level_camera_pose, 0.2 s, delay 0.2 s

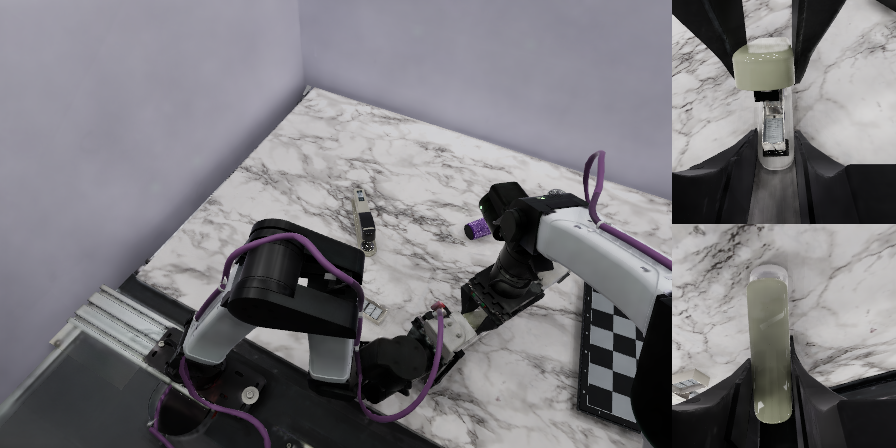R 229 663 312, 2 100 -1, 51 -2 -86, 29. L 194 708 290, 83 23 50, 51 2 -86, 29. Camera 726, 0 79 61, 100 1 0
R557666328502600499551498414029 L549677323583523550551502414029

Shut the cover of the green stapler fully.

R554670326501600499551498414023 L549677322583523550551502414000
